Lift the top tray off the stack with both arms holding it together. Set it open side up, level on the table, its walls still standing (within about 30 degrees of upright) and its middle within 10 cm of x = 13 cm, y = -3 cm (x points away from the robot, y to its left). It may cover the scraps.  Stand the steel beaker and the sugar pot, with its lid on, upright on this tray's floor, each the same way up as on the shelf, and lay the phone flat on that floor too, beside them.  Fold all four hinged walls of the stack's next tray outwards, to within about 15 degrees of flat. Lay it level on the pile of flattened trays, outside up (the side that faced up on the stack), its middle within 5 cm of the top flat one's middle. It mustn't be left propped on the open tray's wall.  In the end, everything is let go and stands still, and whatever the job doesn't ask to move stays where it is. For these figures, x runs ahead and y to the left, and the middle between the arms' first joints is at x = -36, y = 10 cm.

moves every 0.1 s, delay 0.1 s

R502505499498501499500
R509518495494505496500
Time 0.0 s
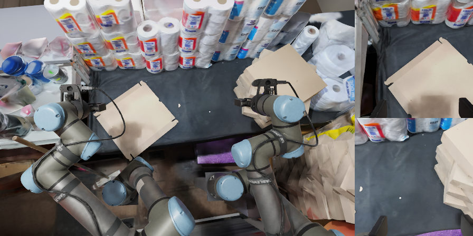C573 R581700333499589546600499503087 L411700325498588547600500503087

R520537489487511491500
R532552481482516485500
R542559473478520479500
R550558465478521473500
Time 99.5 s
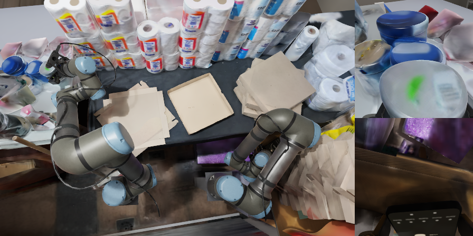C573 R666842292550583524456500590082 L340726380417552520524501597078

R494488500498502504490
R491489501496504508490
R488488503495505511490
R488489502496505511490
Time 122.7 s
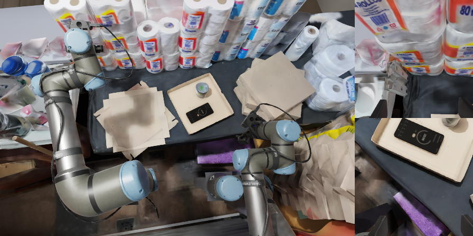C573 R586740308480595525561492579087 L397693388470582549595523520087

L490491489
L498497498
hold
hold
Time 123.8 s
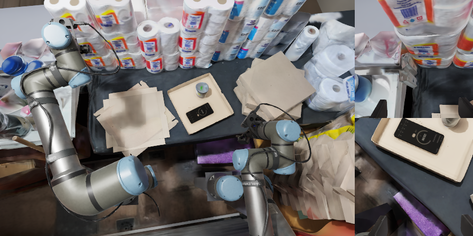C573 R586740308480595525561492579087 L385690384472586542596521520087

L422520503481493493500
L416524496480493491500
L413527487480493489500
L415530479481493487500
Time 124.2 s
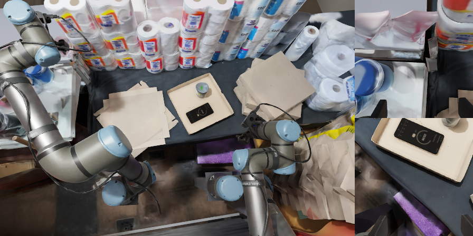C573 R586740308480595525561492579087 L357698385478596518596517524087

L420532473482493487500
L428532468484494487500
L438529466486494487500
L451525467489495489500
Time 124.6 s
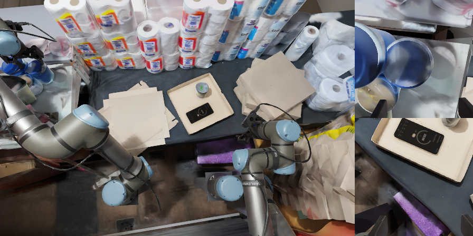C573 R586740308480595525561492579087 L329709375494600495595507529087

L465520474492497491500
L478513482495498494500
L490506492498499497500
L497502498
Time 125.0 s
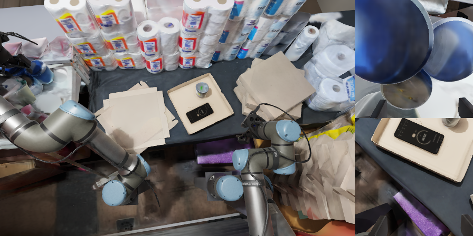C573 R586740308480595525561492579087 L317715366505599485594500533087

hold
hold
hold
hold
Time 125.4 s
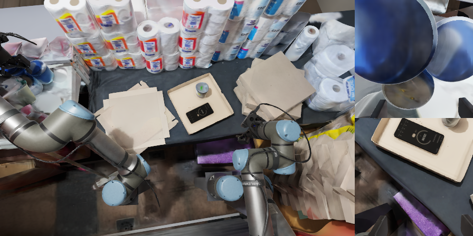C573 R586740308480595525561492579087 L317715366506599485594500533087

L497505498499501500500
L494510496
L492512495
L492511495499501500500
L493508495
L492508495498501500500
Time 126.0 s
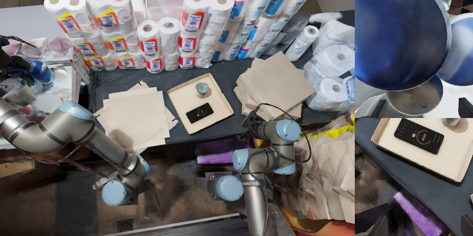C573 R586740308480595525561492579087 L314719364506599484595500532087

L495506496
L497505497
L500508498
L500508498
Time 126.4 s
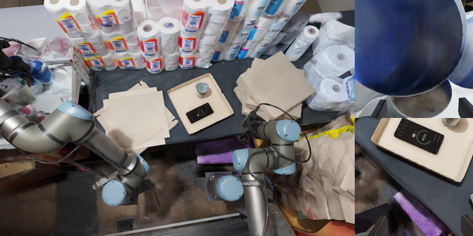C573 R586740308480595525561492579087 L313722363506598482595500532087

L501507498
L500505498
L500504498
L500504499
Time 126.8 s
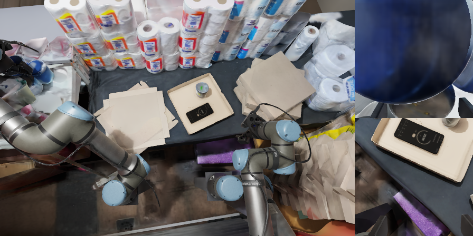C573 R586740308480595525561492579087 L313725363506598482595500532087

L500504498
L500503498
L500503498
L500503499
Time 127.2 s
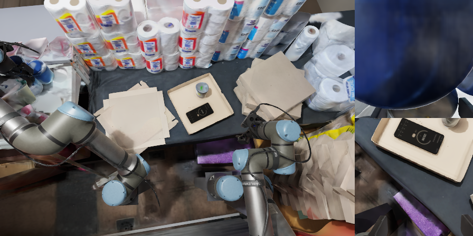C573 R586740308480595525561492579087 L313727362506598482595500532087

hold
L500501499
L500501499
L500502498
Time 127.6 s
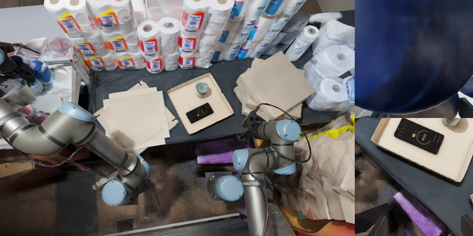C573 R586740308480595525561492579087 L313728362506598482595500532087

L500501499
L500501498
L500500499
hold
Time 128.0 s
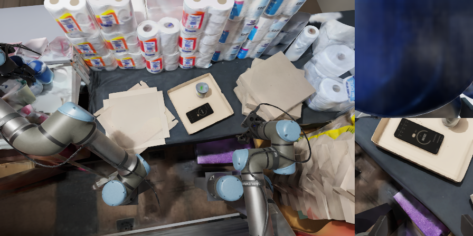C573 R586740308480595525561492579087 L313729362506598482595500532087

hold
L499499500500500500460
L499499500500500500460
L500499500500500500460
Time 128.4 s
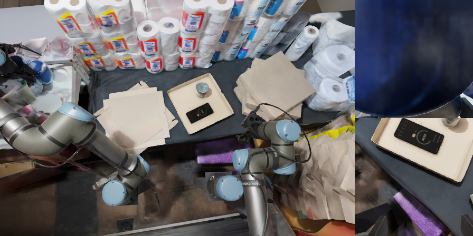C573 R586740308480595525561492579087 L313729362506598482595500532084

L500501500500500500460
L500501500500500500460
L500500500500500500460
L501500500
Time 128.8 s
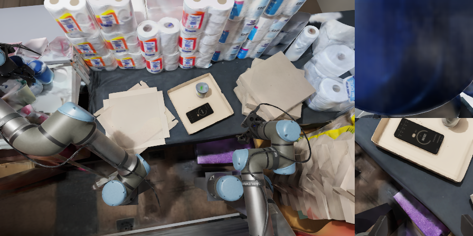C573 R586740308480595525561492579087 L313729362506598482595500532082

L502500501
L503500501
L503500501
L503500501
L502500502
L503500502
L502500502
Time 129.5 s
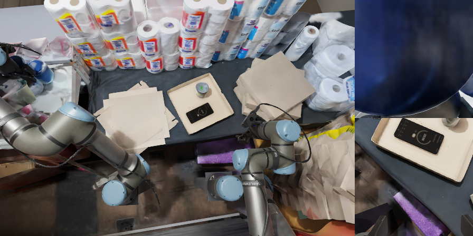C573 R586740308480595525561492579087 L314729362506598482595500532082

L502500501
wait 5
L504500502
L506500503
L508500503
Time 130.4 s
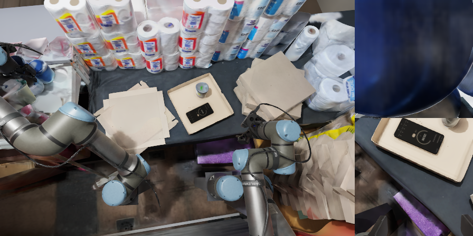C573 R586740308480595525561492579087 L315729363506598482595500532082

L508500501
L509500500
L509500499
L508500499
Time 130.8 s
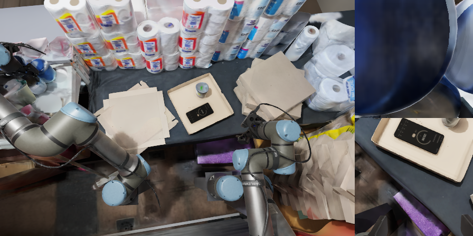C573 R586740308480595525561492579087 L318729363506598482595500532082

L508500499
L508500499
L508500499
L509500499
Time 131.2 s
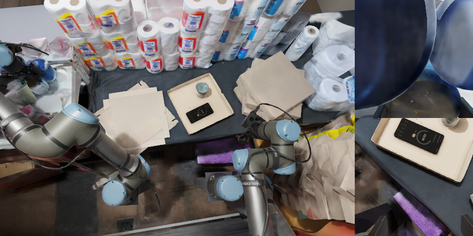C573 R586740308480595525561492579087 L321729363506598482595500532082

L509500499
L510500499
L510500500
L513500501
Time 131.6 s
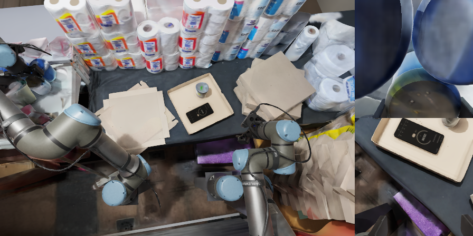C573 R586740308480595525561492579087 L324729363506598482595500532082

L515500501
L512500501
L512500501
L513500502
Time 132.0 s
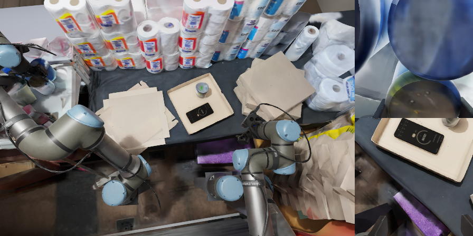C573 R586740308480595525561492579087 L329729363506598482595500532082

L514500502
L513500502
L513500503
L514500503
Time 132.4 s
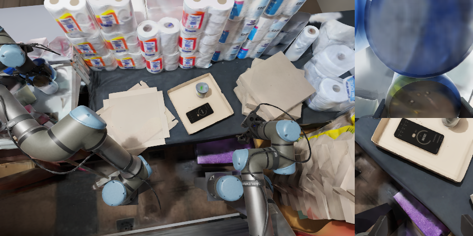C573 R586740308480595525561492579087 L334729364506598482595500532082

L513500504500498500490
L512500504500496500490
L511500504500495500490
L510500503500495500490
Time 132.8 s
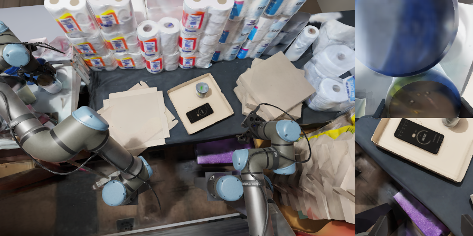C573 R586740308480595525561492579087 L339729365506598483594500534082

L509500502500496500490
L507500502500496500490
L507500502500496500490
L506500503500494500490
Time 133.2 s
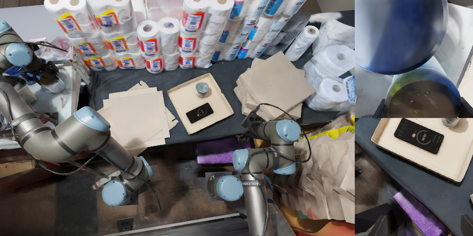C573 R586740308480595525561492579087 L342729366507598483592500540082

L506500503500494500490
L505500502500494500490
L504500502500496500490
L504500502500496500490
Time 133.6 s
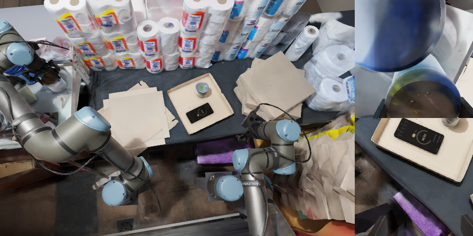C573 R586740308480595525561492579087 L344729367508598484589500546082

L504500502500496500490
L504500502500496500490
L502500501
L502500500500498500490
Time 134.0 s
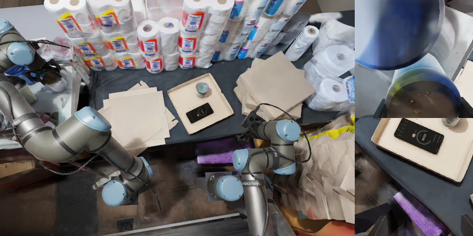C573 R586740308480595525561492579087 L345729368509598484586500550082

L502500501500498500490
L503500501500497500490
L502500502500497500490
L502500501500497500490
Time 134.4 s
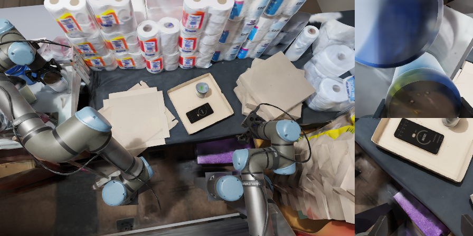C573 R586740308480595525561492579087 L346729368509598484585500553082

L502500501500497500490
L502500501500497500490
L502500501500496500490
L503500501500497500490
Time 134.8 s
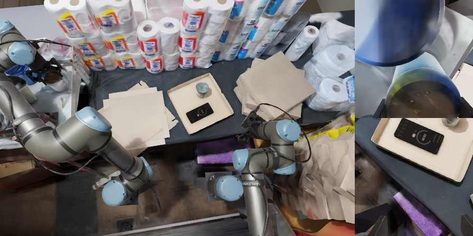C573 R586740308480595525561492579087 L347729368510598485583500556082

L503500501500497500490
L502500501
hold
hold
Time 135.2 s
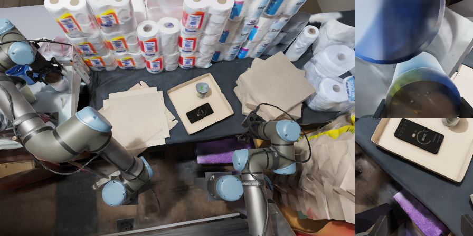C573 R586740308480595525561492579087 L348729369511598485581500559082

hold
hold
L500499500500499500514
L500499500500499500505
L500499500500500500505
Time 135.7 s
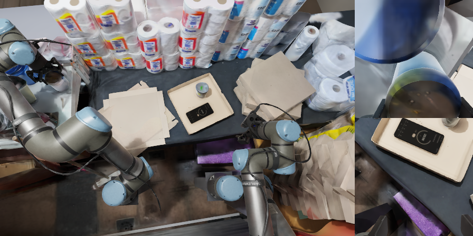C573 R586740308480595525561492579087 L348729369511598485581500559082

L499500500
hold
hold
hold
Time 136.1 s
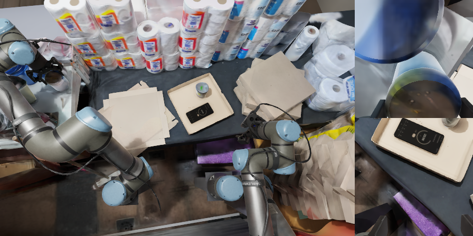C573 R586740308480595525561492579087 L348729369511598485581500559087

hold
L499503501506500504500
L498505502513500509500
L499506502517500512500
L499504502517500513500
L499506502517500512500
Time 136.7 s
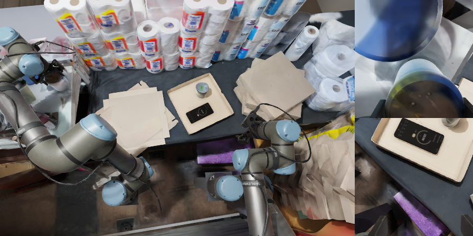C573 R586740308480595525561492579087 L347731370500600500581500559087

L499506502518500513500
L499505502518500512500
L500505502517500513500
L499505501517500512500
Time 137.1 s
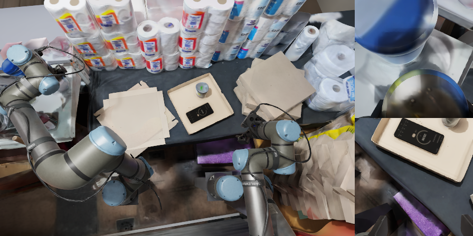C573 R586740308480595525561492579087 L346733371484596522581500559087

L499506501517500513500
L499505501517500512500
L500505502517500513500
L499505502517500512500
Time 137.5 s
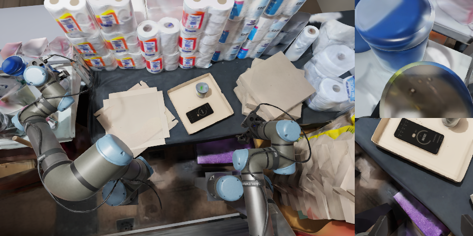C573 R586740308480595525561492579087 L346736371469585542580500559087

L499506502517500513500
L499505501517500512500
L500506501517500513500
L500505500511500507500
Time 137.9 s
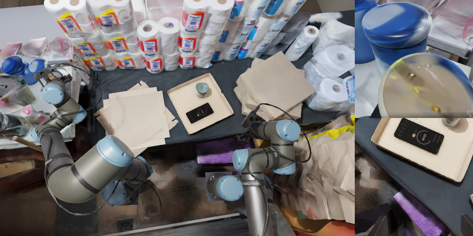C573 R586740308480595525561492579087 L345737372456568559580500559087

L501503500504500503500
hold
hold
L500498500500501500460
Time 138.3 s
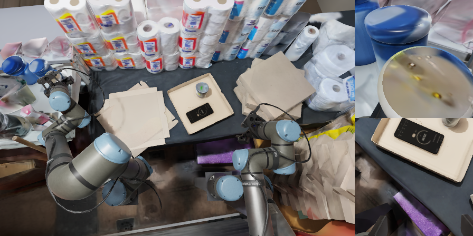C573 R586740308480595525561492579087 L345739372453562563580500560087

L500498500500501500460
L500498500500500500460
L500499500500500500460
L500499500500500500460
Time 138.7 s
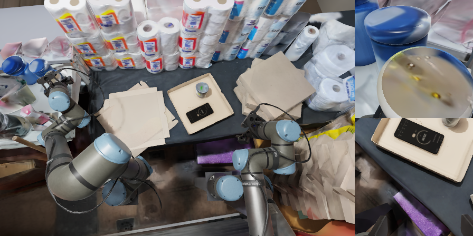C573 R586740308480595525561492579087 L345739372454562563581500559081

L500499501500500500460
L500497500
L500495500
L500490500
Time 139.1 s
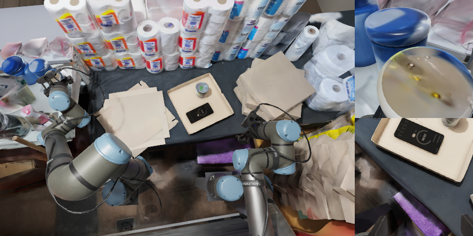C573 R586740308480595525561492579087 L345738372453562563580500559081

L500486500
L500483500
L500484500
L500484500
